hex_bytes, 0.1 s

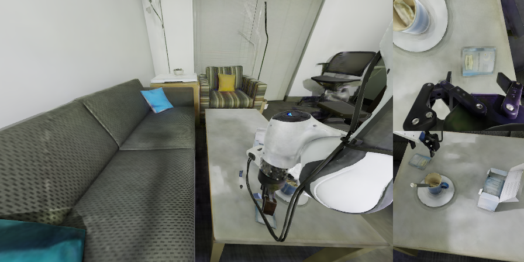R 245 469 243, 8 100 -4, -38 -1 -92, 88. Camera 521, -1 54 84, 100 2 0

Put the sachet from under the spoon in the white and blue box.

7FD7F680E8067F17FC01A
